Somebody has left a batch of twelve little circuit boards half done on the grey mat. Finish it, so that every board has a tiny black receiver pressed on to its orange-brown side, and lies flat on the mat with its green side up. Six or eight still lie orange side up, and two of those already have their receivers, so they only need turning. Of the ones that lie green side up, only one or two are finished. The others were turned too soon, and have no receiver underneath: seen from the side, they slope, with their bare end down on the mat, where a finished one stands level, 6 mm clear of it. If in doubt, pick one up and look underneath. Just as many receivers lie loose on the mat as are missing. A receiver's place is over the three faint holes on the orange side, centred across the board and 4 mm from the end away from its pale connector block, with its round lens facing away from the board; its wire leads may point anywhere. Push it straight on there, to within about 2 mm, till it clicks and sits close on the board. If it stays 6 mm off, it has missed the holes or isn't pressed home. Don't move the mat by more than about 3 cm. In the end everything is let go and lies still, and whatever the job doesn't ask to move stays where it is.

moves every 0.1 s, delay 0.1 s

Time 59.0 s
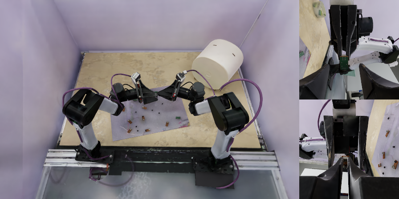C561 R503684359406496533501599514007 L502684354598496520498401487053

hold
hold
hold
L500501500500500500460
L500501500500500500460
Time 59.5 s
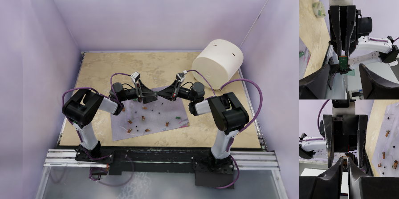C561 R503684359406496533501599514007 L502683354598496519498401487043

L500501500500500500460
L500500500500500500484
L500499500500500500488
L500499500500500500488
L500499500500500500488
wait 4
R500501500500500500522
R500501500500500500522
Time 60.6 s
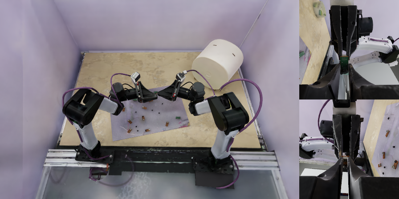C561 R503684359406496533501599514009 L502684354598496519499401487013

R500501500500500500519
hold
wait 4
R501499500 L499500500
R503499500500500500509 L496501500
R506500500500500500509 L493501501
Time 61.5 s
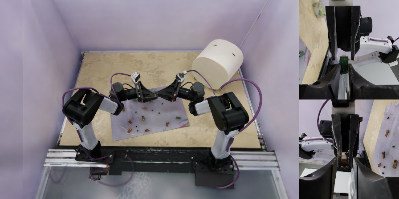C561 R503684359406496533501599513030 L502684354598496519498401487013

R509501500499501497506 L488503502501500503490
R512503501498502495500 L484505501501500506490
R514505503497503491500 L481508500503501511490
R515502502497504488500 L478510499505502514490
R512502502496505484500 L478516498506502520490
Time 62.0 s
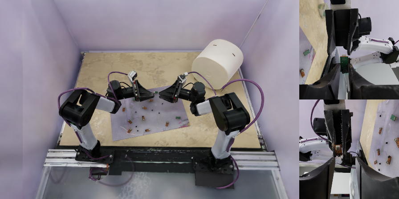C561 R506689359407505535508599507036 L496684356598502520505401486013

R510506503495507481500 L478523499506503524490
R508512506493509477500 L479529499506503527490
R506515510491510475500 L478533498505504530490
R505515510491510473500 L477538496504504531490
R504515508491509473500 L476540496504503533490
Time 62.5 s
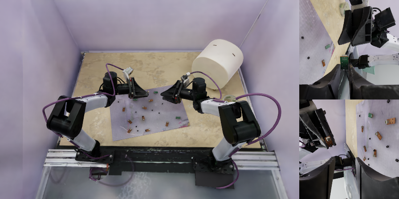C561 R509694361415532541532595494036 L489688359594526520531408476013

R505515506491509472500 L475540496505503533490
R506515506491510472500 L473538496505503534490
R507513507491510472500 L473535497506503533490
R508512507491511472500 L472534497506503533490
R508513508491511472500 L473534497506503533490
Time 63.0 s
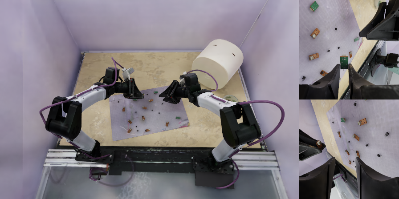C561 R509701362433562542559578479036 L481698361580556523560426470013

R509518507490511472500 L474534497506503534490
R510523506488511471500 L475534497506504534490
R511524505488512471500 L476534498506504534490
R511521505488512471500 L476535499505503533490
R511518505489512472500 L477537499504503532490
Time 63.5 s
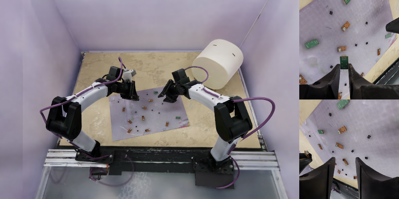C561 R509709364461584537578552464036 L473706362556578528581455463013

R511517504489513473500 L480537499504502530490
R512517502489513474500 L483535499504502529490
R513517499490513475500 L487532499504502526490
R514517498490512476500 L489530499503502524490
R514516497492511479500 L491526499502502520490
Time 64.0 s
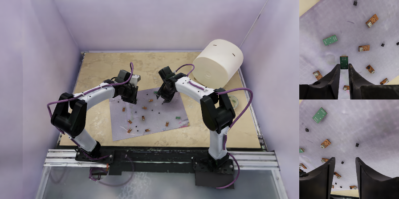C561 R509718366489596528585523452036 L469716361532589531589482459013

R513513497493510481500 L492523499502501517490
R512507496495508486500 L493517499501501513490
R510503497496507488500 L495514499500501510490
R509501498497506490500 L496513499500502509490
R507500500498505491500 L497512498499502508490
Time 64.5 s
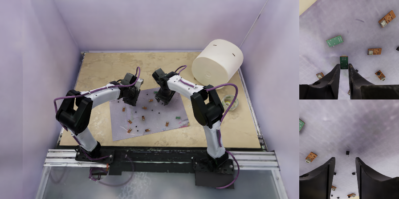C561 R511724365505598520584506446036 L468721362522592533591493459013

R507501499499505492500 L498512497499502507490
R506501499499504493500 L498511497498502506490
R505500500499504494500 L497511497498502505490
R504499502500504495500 L498510497498502504490
R503498503501503496500 L498509496499502504490
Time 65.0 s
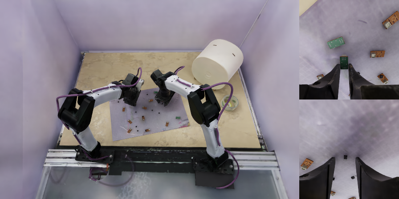C561 R512726364510598517583501445036 L468723362519593533591495459013

R503498503501503497500 L498509496499502504490
R503498503501503497500 L498509496499502504490
R503498503501503497500 L498509496499502504490
R503498503501503497500 L498509496499502504490
R503498503501503497500 L498508496499502504490
R503498503501503497483 L498506497499502503490
